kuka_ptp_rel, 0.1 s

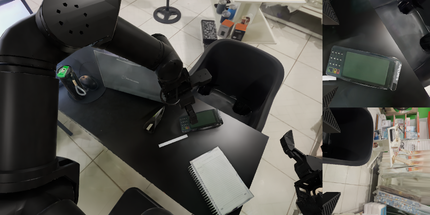R joints -19 -58 33 -116 -64 14 -28, 608 -233 185, 94 20 -29, 20 -98 -1, 108. L joints 48 154 24 -98 133 32 2, 496 169 97, 19 -15 -97, -56 -83 2, 108. Camera 129 50 763, 42 29 -86, 58 -82 0

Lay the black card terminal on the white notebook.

R: GRIP(107.8)
L: PTP_REL {A1 2.66, A2 1.53, A3 2.28, A4 3.84, A5 -2.82, A6 1.35, A7 -2.70}
L: GRIP(107.4)
